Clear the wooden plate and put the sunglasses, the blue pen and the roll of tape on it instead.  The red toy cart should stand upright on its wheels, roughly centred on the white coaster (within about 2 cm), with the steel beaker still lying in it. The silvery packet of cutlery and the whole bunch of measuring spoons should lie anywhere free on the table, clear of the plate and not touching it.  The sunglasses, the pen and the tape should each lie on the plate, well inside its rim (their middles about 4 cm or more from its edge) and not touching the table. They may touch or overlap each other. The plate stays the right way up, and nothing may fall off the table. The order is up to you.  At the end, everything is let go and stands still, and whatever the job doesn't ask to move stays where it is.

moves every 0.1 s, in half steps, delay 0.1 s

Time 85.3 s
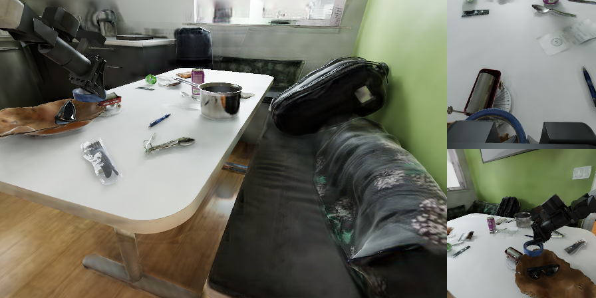C529 R401552423524564573593506463012

R414448458518482503490
R414452458516482503490
R415460456515482505490
R414464458515484505490
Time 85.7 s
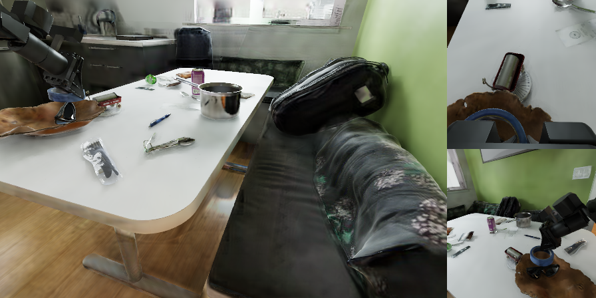C529 R388550415516564575596508472012

R415470456515484507490
R415478454515484507490
R419484456515484509490
R424486460515486509490
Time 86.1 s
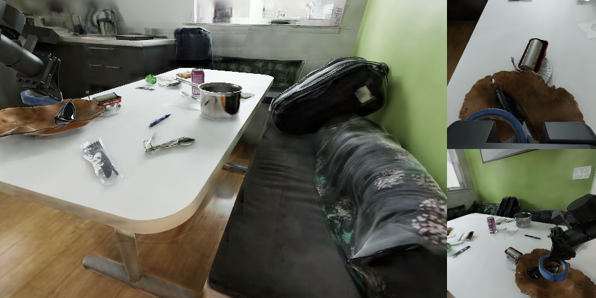C529 R374552405507563577598510483012

R442482473515490507490
R456488486515492507490
R469492494515496507490
R474496495513498506490
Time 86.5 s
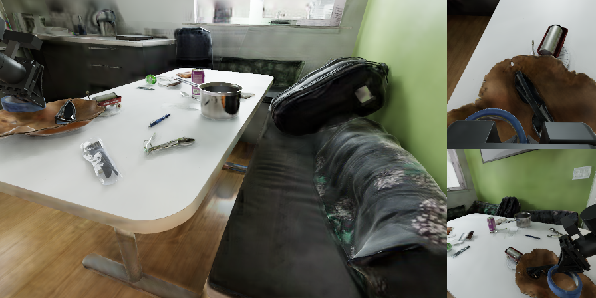C529 R368555401501562578599512489012

R476498496513498505490
R476498498511498504490
R478498498511498504490
R482500499509498504490
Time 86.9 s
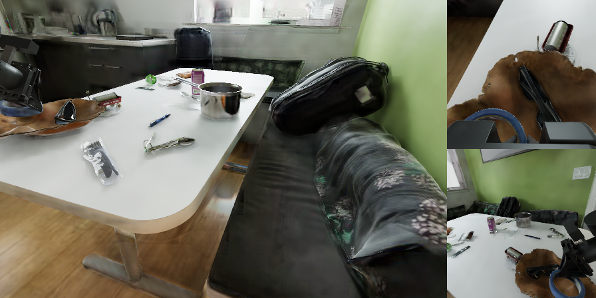C529 R366556400500561579599513490012

R482504497507500505490
R483508495507500505490
R483508495505498505490
R485506495
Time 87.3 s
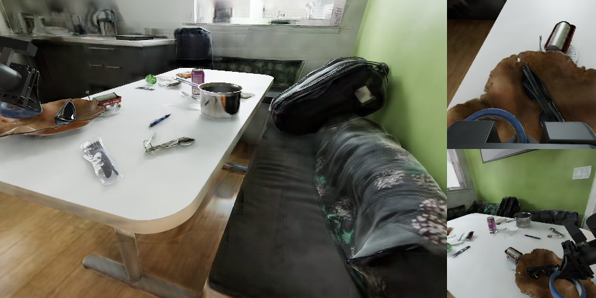C529 R365558400499559580599513491012

R486500497
R486496497
R487496495
R487498495
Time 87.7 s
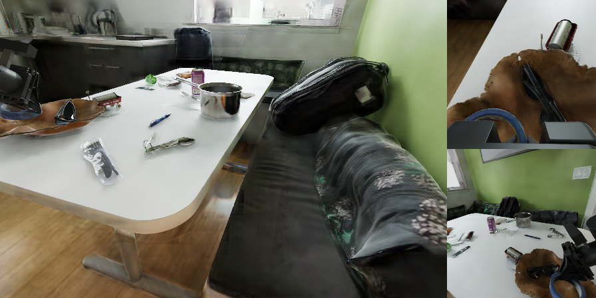C529 R365558400499559581599514492012

R489498496
R494494499
R498490502
R500490502
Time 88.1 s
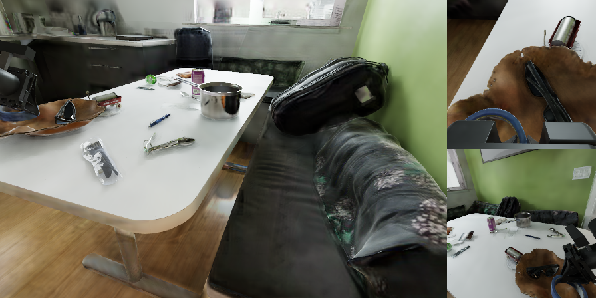C529 R363559399498559581599515492012

R500492500
R500492500
R500492500
R500492500
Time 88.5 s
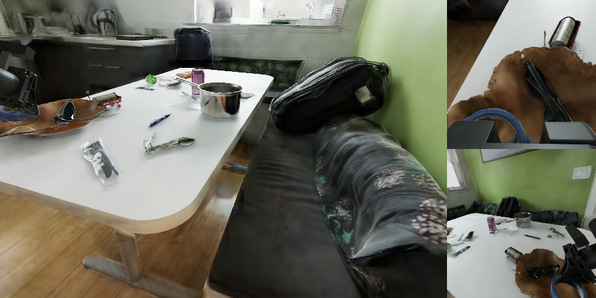C529 R363559399498559581598515492012

R500494500
hold
hold
hold
